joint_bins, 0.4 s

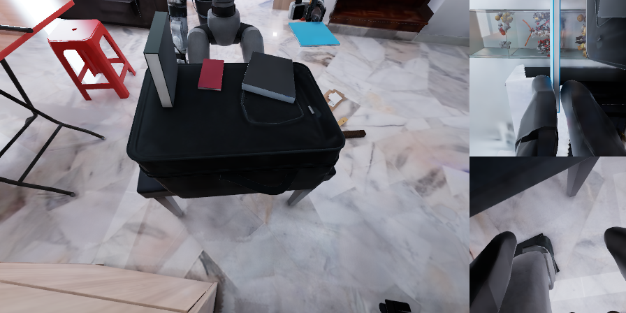R joints -8 -2 -19 77 9 -15 4, 143 -207 531, 44 -13 -89, -37 -93 -5, 69. L joints 16 50 -7 28 62 -30 57, 233 270 807, 96 -29 4, 4 -1 -100, 5. Camera 855 -59 1089, -51 7 -86, 11 99 1

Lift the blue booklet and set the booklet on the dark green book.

128 128 128 128 128 128 128 255 127 127 129 129 129 128 129 0
